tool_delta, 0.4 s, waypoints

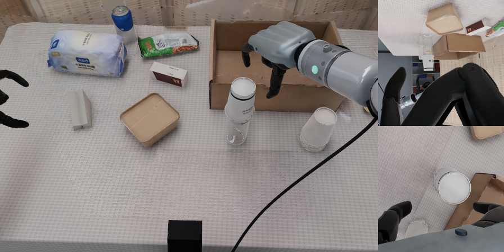R 125 478 425, -26 97 -5, -40 -6 91, 79, tips -3 88 132, -11 151 143, -18 80 87, -32 84 75, -49 86 65. L -358 498 390, 83 49 25, -26 -5 96, 93, tips 25 72 138, 40 153 144, 31 82 79, 47 86 69, 60 82 58. Camera 729, -3 84 55, 100 4 0

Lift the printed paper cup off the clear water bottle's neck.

R524532509509495497499 L498501502502493491498
